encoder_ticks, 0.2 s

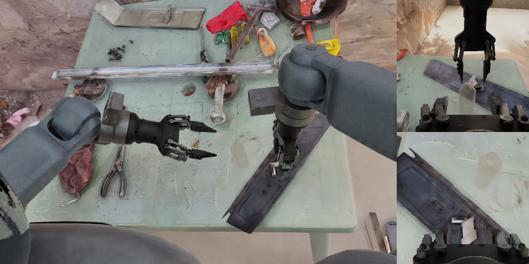R joints -5 44 -44 91 -2 -30 -67, 442 -144 30, -3 23 -97, 99 15 1, 54. L joints 29 -49 17 -87 -25 11 56, 454 -3 107, 6 -87 -50, -100 -7 0, 61. Camera -9 -200 850, 54 25 -81, 9 -97 -24
1986,2553,1546,3083,2025,1704,1281,54,2374,1492,2246,1061,1759,2175,2681,61

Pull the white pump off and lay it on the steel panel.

2014,2535,1544,3103,2036,1697,1263,54,2373,1492,2245,1059,1757,2177,2683,62
